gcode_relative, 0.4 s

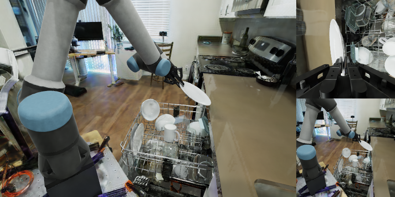R 610 66 114, 42 -55 -72, -44 57 -70, 7. Camera 32 -425 435, 51 71 -49, 81 -58 1

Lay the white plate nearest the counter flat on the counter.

G91 G1 X98.6 Y-26.8 Z-15.0 A-7.3 B-7.0 C1.6 S0.0
